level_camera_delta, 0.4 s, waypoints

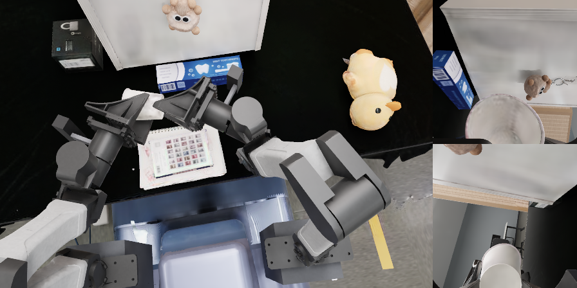R -127 650 298, -89 -5 46, 3 99 17, 53. L -156 651 305, 36 5 93, 0 -100 5, 74. Camera 830, -2 95 32, 100 2 0

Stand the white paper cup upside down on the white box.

R500500500500500500499 L496498455501500501500
